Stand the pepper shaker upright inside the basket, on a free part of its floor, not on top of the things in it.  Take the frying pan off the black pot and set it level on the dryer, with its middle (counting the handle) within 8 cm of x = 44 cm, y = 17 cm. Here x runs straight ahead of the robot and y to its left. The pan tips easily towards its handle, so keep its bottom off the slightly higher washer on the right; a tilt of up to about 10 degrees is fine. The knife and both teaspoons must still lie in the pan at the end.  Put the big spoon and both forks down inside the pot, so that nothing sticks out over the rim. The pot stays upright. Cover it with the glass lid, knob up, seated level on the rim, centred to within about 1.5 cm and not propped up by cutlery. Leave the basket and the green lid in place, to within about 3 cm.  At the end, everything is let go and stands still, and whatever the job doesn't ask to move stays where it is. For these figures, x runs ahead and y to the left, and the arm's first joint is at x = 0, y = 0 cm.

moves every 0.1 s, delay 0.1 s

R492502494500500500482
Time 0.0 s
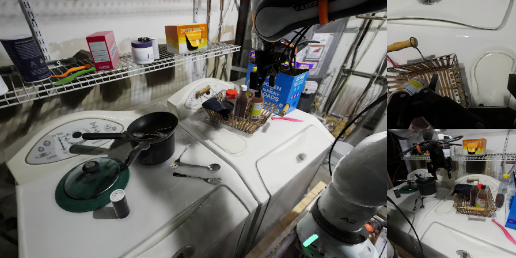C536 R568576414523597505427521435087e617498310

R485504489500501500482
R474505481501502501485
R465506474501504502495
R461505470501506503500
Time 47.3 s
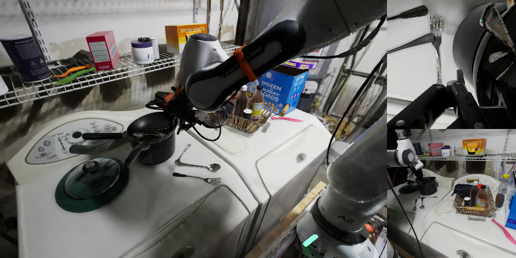C536 R484606394475595517413470539029e592497328

R489512504
R489509503
R490507503
R490504503
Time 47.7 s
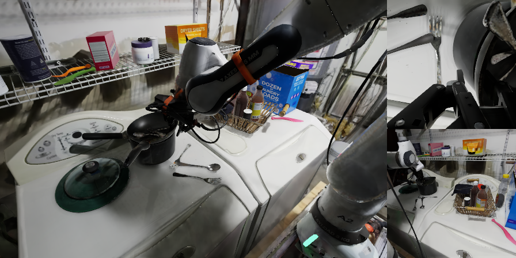C536 R483608395475595517413470540029e591497329

R490504503
R490503503
R491503503
R491503502
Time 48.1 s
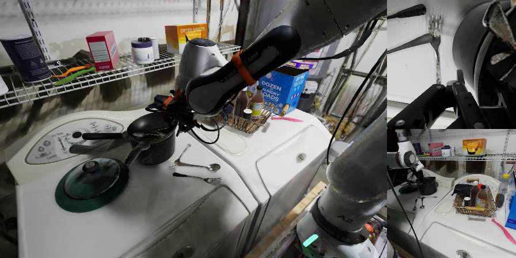C536 R483608395475595518413470540029e590498330

R493502502
R495500502
R497499501
hold
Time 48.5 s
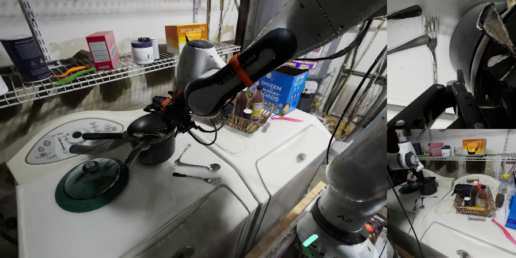C536 R481609395474595518414469540029e589498332

hold
hold
hold
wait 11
R502500500501500500470
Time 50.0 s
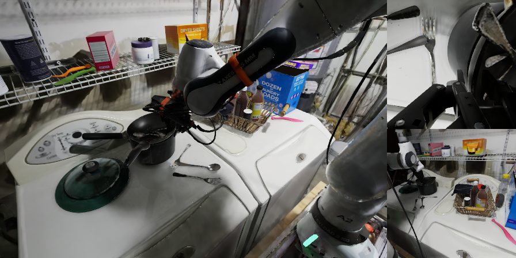C536 R480609396474595518414469540029e589498332

R502500500501500500470
R502500500501500500473
R502500499501501500482
R500499500501501500491
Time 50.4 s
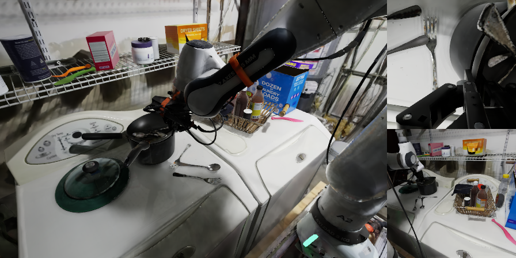C536 R481609395475595518414469540008e589498332

R500499500500500500491
R499500500500500501491
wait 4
R499490500
R499481500
R499467500
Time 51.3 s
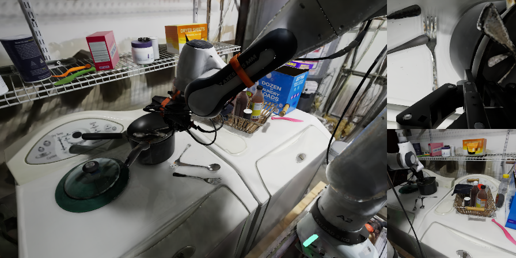C536 R481609395475595518414469540008e590498331

R499453500
R496444494
R493439488
R490447476501500503491
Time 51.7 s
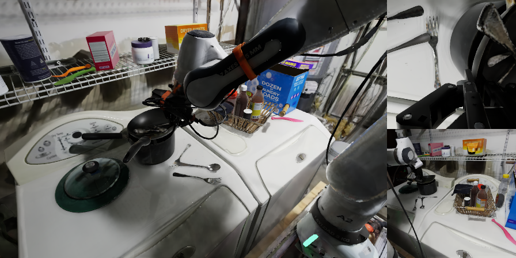C536 R482602394476595518414470541008e592497326

R490457467501501504491
R490469460501502504491
R491478456501504504491
R493486454501505504491
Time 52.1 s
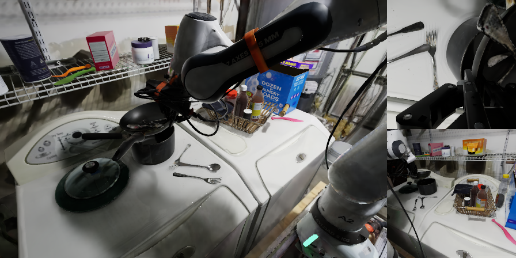C536 R480593385474595520414468541008e596497317

R494490454501505504491
R494493456501505505491
R493494458501505506491
R492495459502505506491
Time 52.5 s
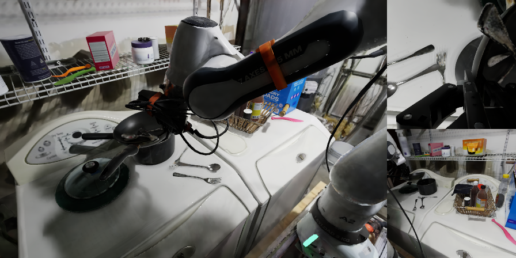C536 R479594370474594521416468544008e599498310

R490496460502505507491
R489499460502505507491
R488501460502505508491
R488503461502505508491
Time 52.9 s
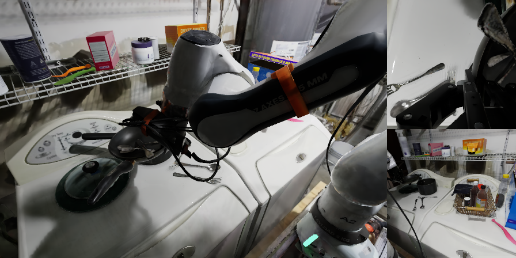C536 R479598356474594523418466546008e602499305

R488505462502505508491
R487507463502505507491
R487508465502505507491
R486510468502505507491
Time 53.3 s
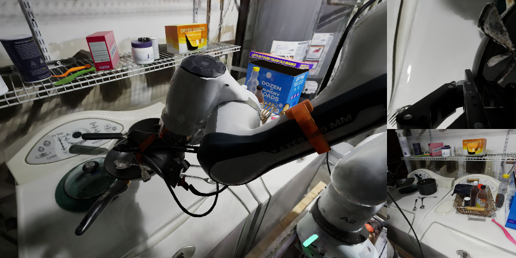C536 R479605343472593525421463549008e602500301

R485511470502505508491
R484514473503504508491
R483516474503504508491
R483519476503504507491
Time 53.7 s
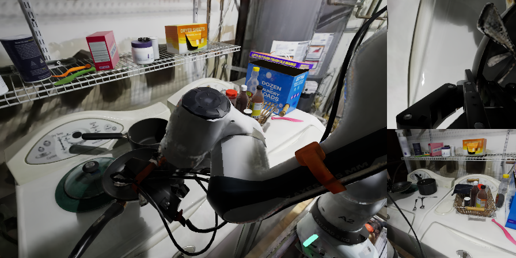C536 R479613333471592527424461552008e600502297

R483520477503504507491
R482522480503503507491
R481522483502503507491
R480512489502502507491
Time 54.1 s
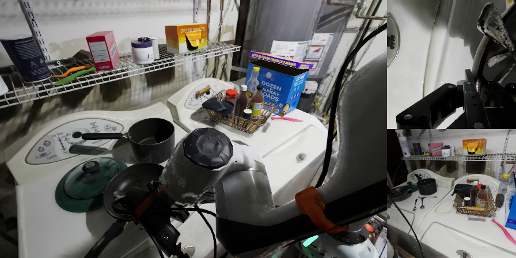C536 R479625325470591530427459554008e594504293

R479509494501501507491
R478506496501500507491
R477505496501500506491
R478502495500499506491
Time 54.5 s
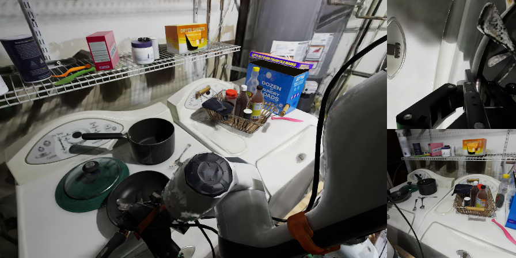C536 R480633324471590532428457555008e589507290

R477499494500499506491
R477497493499499506491
R480499493499499505491
R481498493499499504491
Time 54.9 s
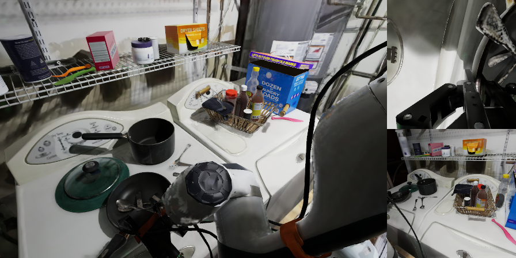C536 R479636325469589532429455554008e586508288

R483499492499499503491
R500500500500500500491
hold
R500499499
hold
R500499499500500500519
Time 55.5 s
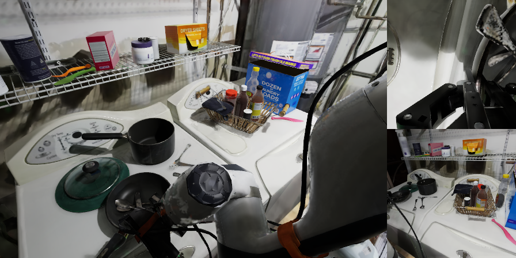C536 R478637325468589533430454554008e585509288

R500499499500500500519
R500499499500500500519
R496496496499500501510
R493494494
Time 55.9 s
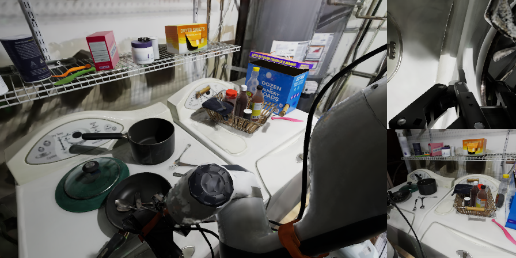C536 R480638327469589534429455554027e585509288

R492494494
R493494494
R494495496
R497497497
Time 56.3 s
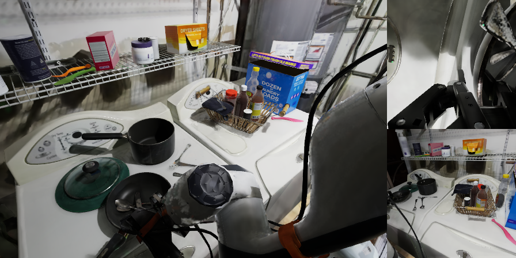C536 R479637326468589533429454554028e585509288

hold
hold
R501501499
R504493496
R507485493
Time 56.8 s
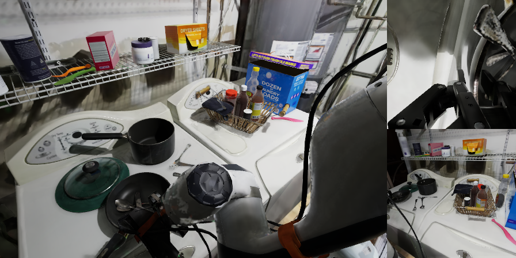C536 R478636325467588533430454554028e586508288

R514475491499498499500
R521470489499495498500
R528470494498489496500
R533472500497483494500
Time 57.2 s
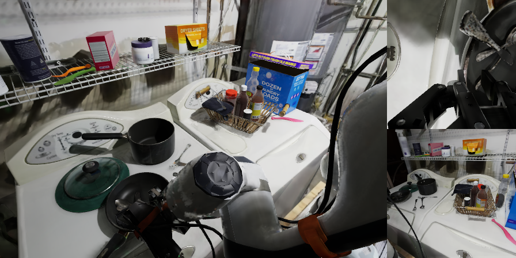C536 R479626323465588532430453553028e595506289

R535479507496478493500
R535486511496475492500
R534492514497473491500
R532495515498472491500
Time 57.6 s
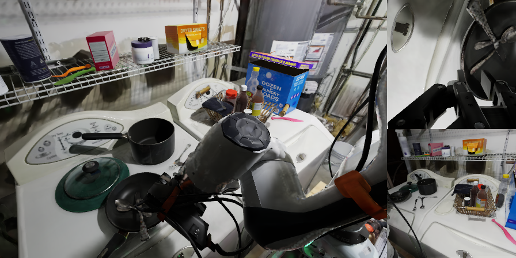C536 R487617325463590522419457540028e609501298

R529495516498472492500
R526495518499472493500
R524495521500472493500
R523494523500472493500
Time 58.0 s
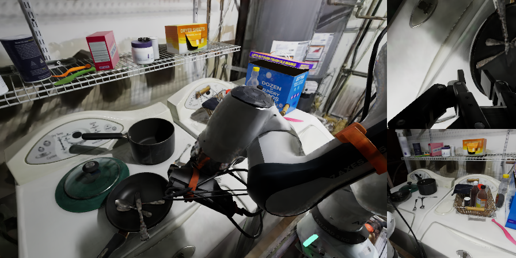C536 R493615330466593510408464518028e615498309

R520495525501472494500
R518495526501472494500
R514498527501472494500
R511499528501472494500
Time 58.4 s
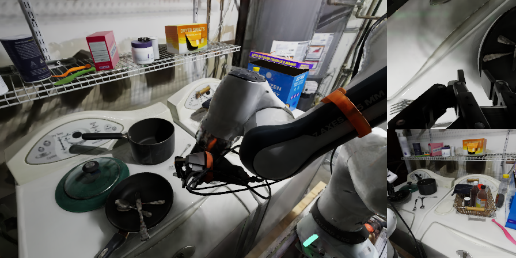C536 R498614339470595501405470493028e618498315

R506501528501471494500
R503504529501471493500
R499508530502471493500
R497511532503471492500
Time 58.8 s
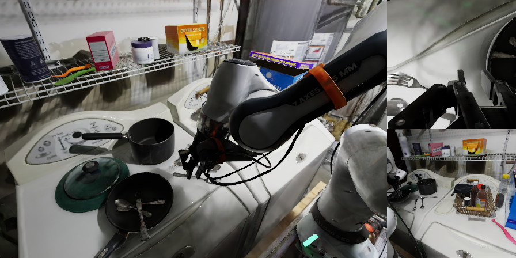C536 R501613347475597494409474469028e617497320

R496513532504471492500
R496514533504471492500
R495514534504471493500
R495514535505471493500
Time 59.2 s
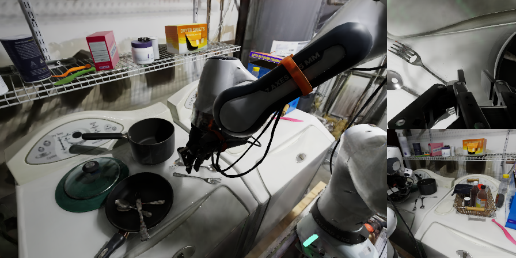C536 R500616355482598491419480445028e609496325

R495515536505471493500
R496515536505471493500
R496515537506471493500
R496516538506471494500
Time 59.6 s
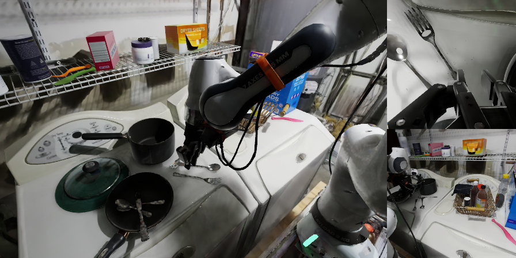C536 R499620363489599491436486425028e601496330

R496517539506471494500
R496518538506471494500
R498513529505478495500
R498514527505481496500
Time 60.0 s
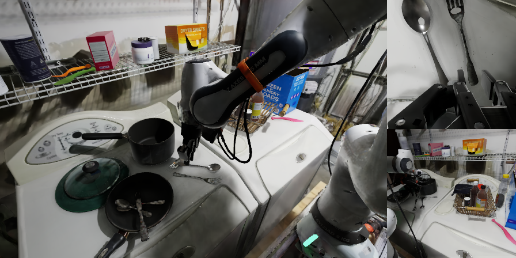C536 R497624372494600494457492410028e593497333

R499513524505482496500
R499513524505483497500
R499512522504485497500
R499512520504488498500
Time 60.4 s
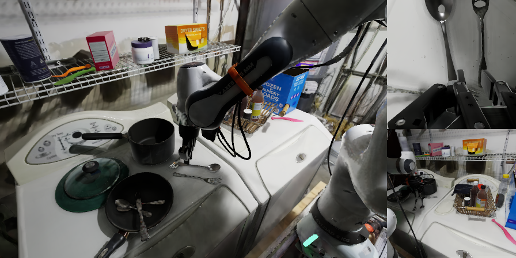C536 R497628377498600496470496405028e588499336

R499511517503490499500
R499511515503492499500
R499511514503493500500
R498511514503493500500
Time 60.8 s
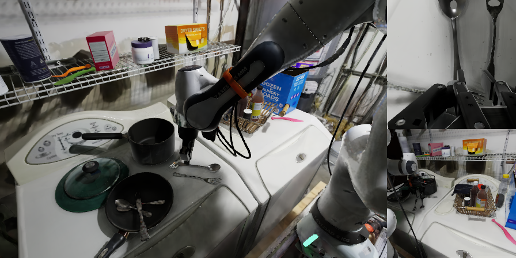C536 R497631379499600497477497403028e585499337

R499511514503493500500
R499508513503494500500
R499505512503495500500
R499503511503496500500
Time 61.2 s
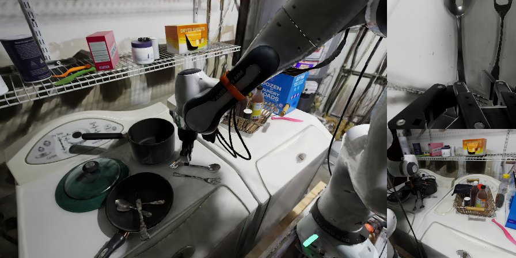C536 R497633380499600497480497402028e583500338

R500501510503496500500
R500501510503496500500
R500501508502497500500
R500502505
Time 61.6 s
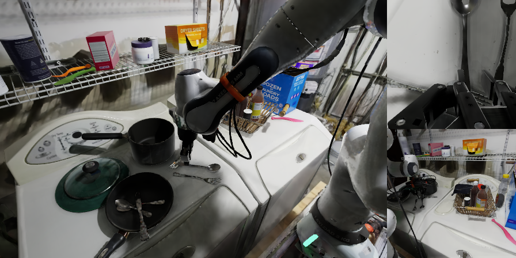C536 R497633382499600499482499402028e583500339

R499501502
hold
hold
hold
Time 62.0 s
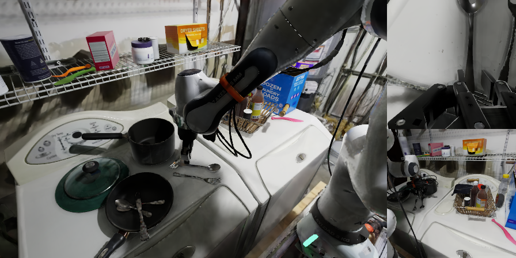C536 R497634383499600500483500401028e582500339

hold
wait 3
R500505500
R499509500500499500500
R498513500
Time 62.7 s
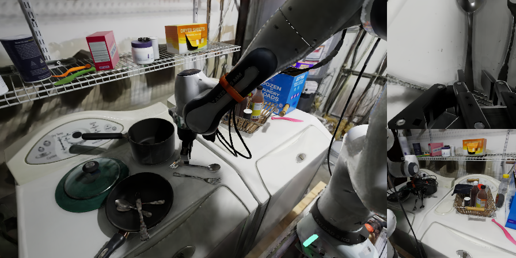C536 R496634383499600500483500401028e582501339

R498516500500498500500
R498515500
R499514500
R499509500
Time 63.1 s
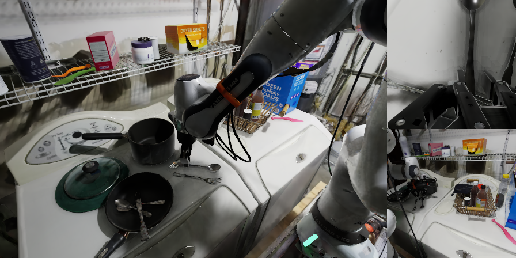C536 R496638383499600500484500401028e580502340

R499508500
R500507500
R500507500
R500507500
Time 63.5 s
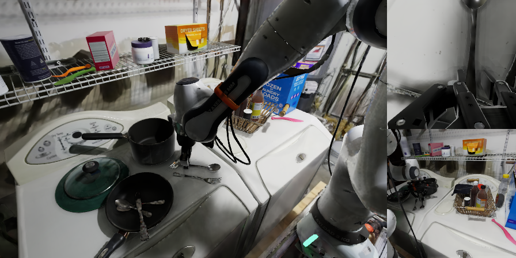C536 R496640383499600500485500401028e578502341

R500506500
R500507500
R501507500
R501507500
R501507500
R501507500
R501507500
R501507500
R501507500
R501507500
R501505499500500499472
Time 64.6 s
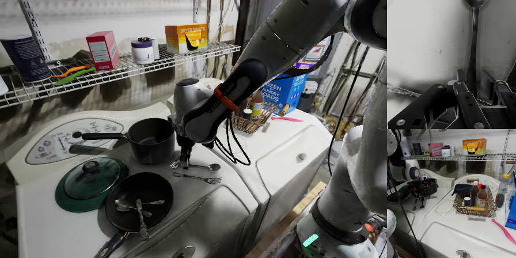C536 R495641383499600500485500401028e578503341

R501504499500500499472
R502495500500500499475
R503483500500500499484
R502469499500500500485
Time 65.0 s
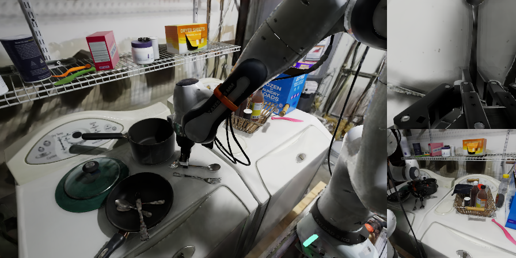C536 R495641383499600500486500401014e578502341

R501455498500500502485
R501444495500500504490
R502438492500500505490
R502438488500500507490
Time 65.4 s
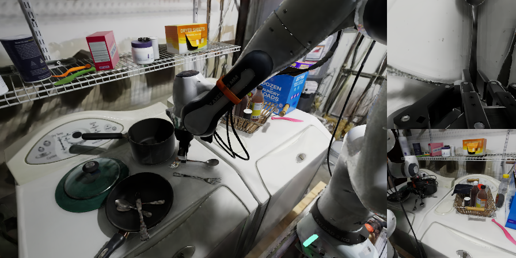C536 R493632384496600501486501401014e582501339

R502439485500500509490
R500443485499501510490
R500446485499501510490
R496449489499500511490
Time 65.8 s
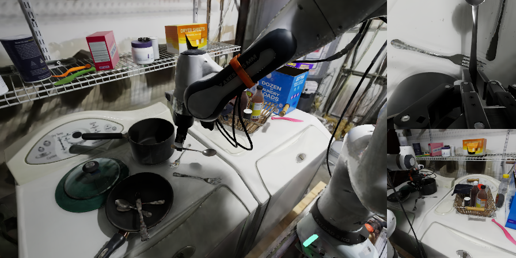C536 R489617383486599504485502401014e591498335

R492451492499500511490
R486456497499500512490
R479459502499500512490
R473463507500500512490
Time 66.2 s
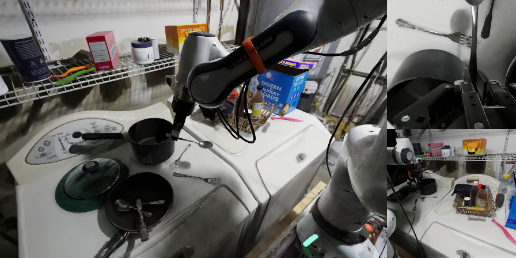C536 R484605383476597505485502401014e597497332

R468466511500500512490
R465470515500500512490
R463474518499499512490
R460479521499499512490
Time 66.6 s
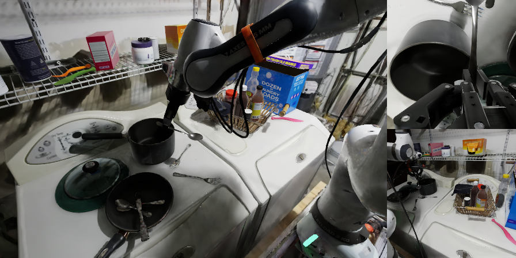C536 R476596387465593507485502401014e597497332

R459482522499500512490
R457484523500500512490
R456485522500500512490
R455485523500499512490
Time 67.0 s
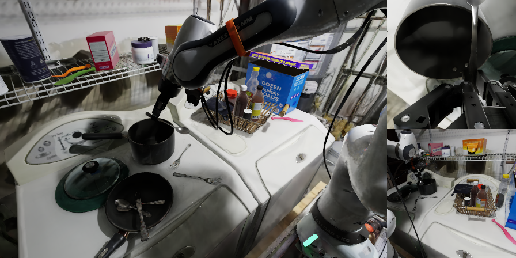C536 R465591394454588508485501401014e591498335

R457486522500499511490
R467488517500499508490
R471491515500500508490
R474492513500500507490
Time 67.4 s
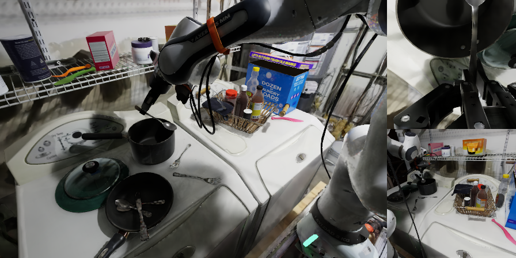C536 R454590400446584509485501401014e583500339

R476492511499500507490
R478492509499499506490
R482491507499499505490
R485493505500499505490
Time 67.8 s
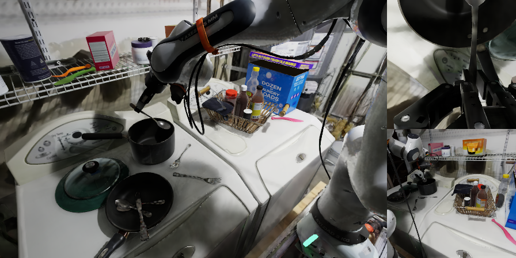C536 R449590404442581509485501401014e579502341

R487495502500500505490
R488497501499500504490
R489499500499500504490
R489498501499499504490
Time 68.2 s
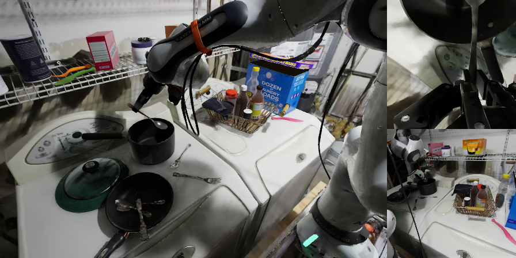C536 R446591406440579510485501401014e576503342

R490497501499499504490
R492495500499499503490
R494492499
R494491498
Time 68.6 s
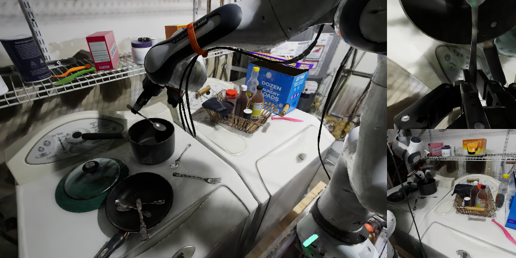C536 R445593407439579509486500401014e575504343

R495490497
R495490497
R497492497
R499494498
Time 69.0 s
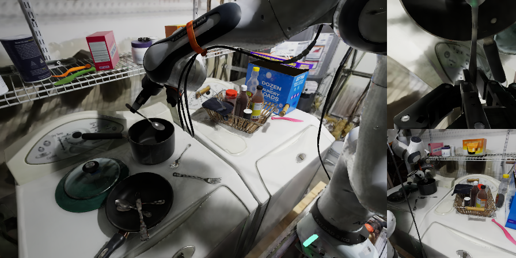C536 R444592407438578509486500401014e574504343

R500497498
R501498498
R502499498
R502499498
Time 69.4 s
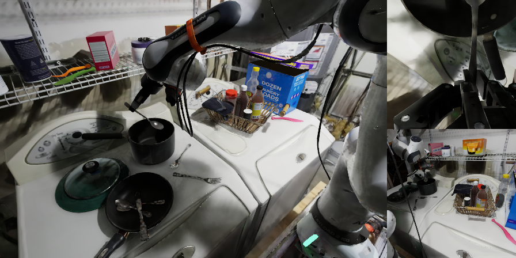C536 R443591407437577509486500401014e574504343

R502500498
R502500498
R502500498
R502500498
R502499498
R502499498
R502499499
hold
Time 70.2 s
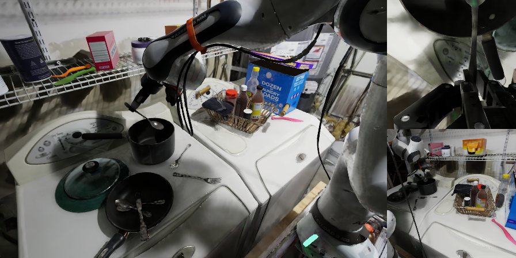C536 R443590406437577508486499401014e575504343

hold
R502502500
R502502500
R502502500
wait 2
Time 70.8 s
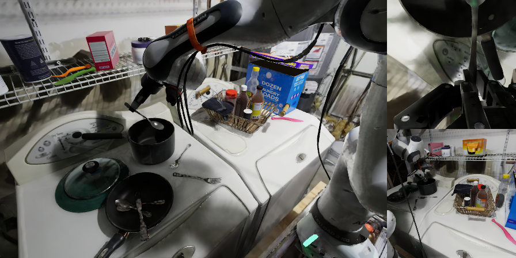C536 R443591406437578508486499401014e575504343

hold
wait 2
R501508501
R503517501
R505530502
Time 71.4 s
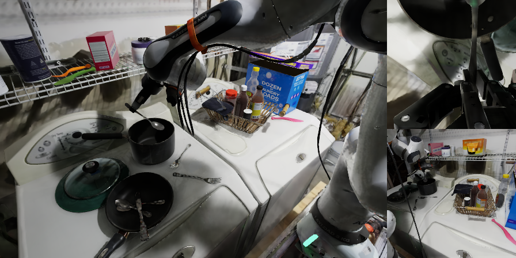C536 R444592406437578508486499401014e575504343

R505539503
R504546504
R502549505
R502550506
